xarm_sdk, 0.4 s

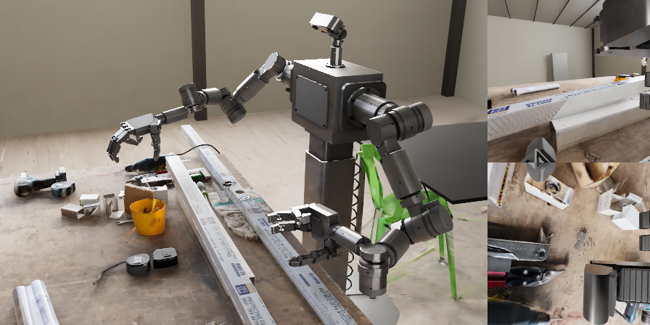R 637 -333 164, 3 14 -99, -94 35 2, 123, tips -60 -29 152, -102 -169 146, -78 -190 142, -6 -90 64. L 367 427 130, 93 1 -36, 13 -94 32, 129, tips -62 47 147, -95 192 126, -74 219 119, -11 105 32. Camera 943 1678 861, -32 -88 -34, -94 34 0
right.set_servo_cartesian([636.8, -333.1, 164.4, 179.0, 8.0, -110.5])
right.set_gripper_position(844)
right.move_thumb(-60.4, -28.8, 151.9)
right.move_index(-102.1, -168.6, 146.0)
right.move_middle(-78.2, -189.6, 142.4)
right.move_ring(-5.6, -90.2, 64.3)
left.set_servo_cartesian([366.9, 426.6, 130.1, 138.7, -61.4, 45.4])
left.set_gripper_position(850)
left.move_thumb(-61.7, 47.1, 146.5)
left.move_index(-94.6, 191.8, 126.1)
left.move_middle(-73.8, 219.1, 119.3)
left.move_ring(-11.1, 104.9, 32.3)

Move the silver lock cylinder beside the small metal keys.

right.set_servo_cartesian([636.8, -328.3, 155.5, 178.3, 6.9, -108.1])
right.set_gripper_position(846)
right.move_thumb(-60.3, -28.5, 151.9)
right.move_middle(-78.7, -190.4, 142.2)
right.move_ring(-5.6, -90.0, 63.8)
left.set_servo_cartesian([366.9, 426.6, 130.1, 138.6, -61.4, 45.4])
